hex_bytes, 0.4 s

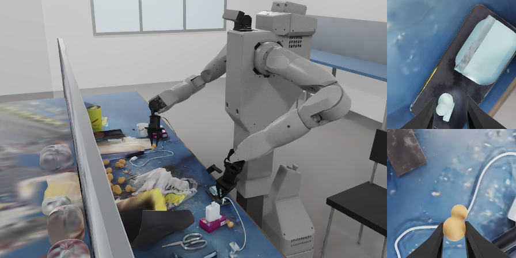R -212 788 1915, -1 91 -42, -100 -1 2, 22. L 125 849 1473, -26 95 18, 58 1 81, 32. Camera 879, 0 34 94, 100 0 0

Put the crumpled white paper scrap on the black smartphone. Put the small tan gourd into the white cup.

6288B06C281774F7B7C887A97E66FC82F8517D4A16
